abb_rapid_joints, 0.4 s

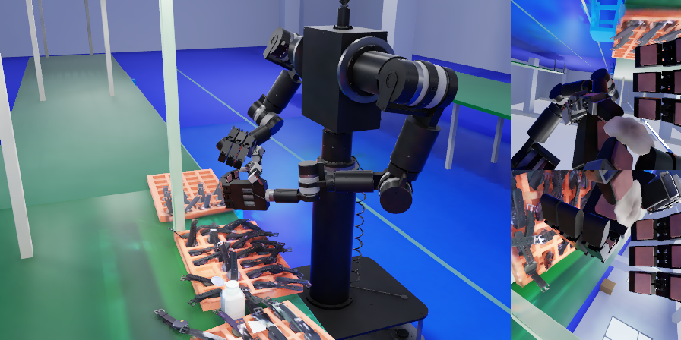R joints 116 -70 -130 -64 -9 -71 26, 355 -91 274, -29 94 -18, 84 34 42, 45, tips -26 92 160, -28 139 167, -32 159 141, -33 179 115. L joints 79 102 120 69 97 5 -6, 351 -85 259, 28 -61 74, -30 68 67, 55, tips -23 -98 159, -25 -153 166, -31 -176 143, -30 -193 114. Camera 940 1680 945, -32 -88 -34, -94 34 0
T_ROB_R: MoveAbsJ [115.6,-70.5,-129.9,-64.1,-9.0,-71.1,26.3], vmax, fine, tool0;
T_ROB_R: g_MoveTo 45.4;
T_ROB_R: Set_thumb [-26.0,91.5,160.4];
T_ROB_R: Set_index [-28.2,139.2,166.6];
T_ROB_R: Set_middle [-31.6,159.4,141.3];
T_ROB_R: Set_ring [-32.9,178.7,115.2];
T_ROB_L: MoveAbsJ [79.4,102.1,120.4,68.8,97.4,5.0,-6.1], vmax, fine, tool0;
T_ROB_L: g_MoveTo 54.8;
T_ROB_L: Set_thumb [-23.5,-97.6,158.6];
T_ROB_L: Set_index [-24.9,-152.8,166.4];
T_ROB_L: Set_middle [-30.9,-175.7,143.2];
T_ROB_L: Set_ring [-30.5,-192.8,114.5];

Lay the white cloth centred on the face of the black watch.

T_ROB_R: g_MoveTo 45.0;
T_ROB_R: Set_index [-27.7,139.1,166.5];
T_ROB_R: Set_middle [-31.9,159.3,141.2];
T_ROB_L: MoveAbsJ [78.9,101.9,121.0,68.5,96.8,4.4,-6.1], vmax, fine, tool0;
T_ROB_L: g_MoveTo 47.4;
T_ROB_L: Set_thumb [-23.0,-97.8,158.4];
T_ROB_L: Set_index [-28.0,-146.0,161.0];
T_ROB_L: Set_middle [-34.3,-168.4,137.9];
T_ROB_L: Set_ring [-33.5,-185.6,109.6];
